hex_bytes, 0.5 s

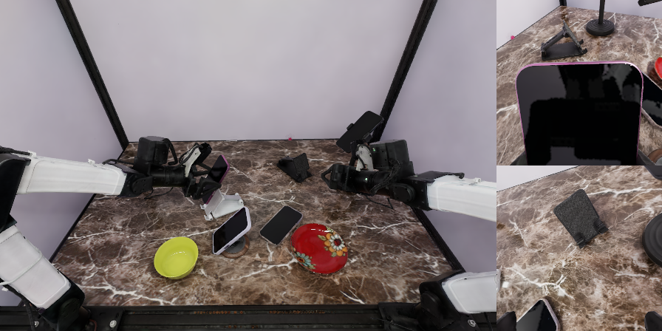R 257 490 512, -35 58 73, 92 37 15, 95. L -114 486 516, 82 43 39, 42 1 -91, 72. Camera 635, -1 65 76, 100 2 0

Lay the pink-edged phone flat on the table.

8008008008008008000006AE74B6B291C64469AAFB
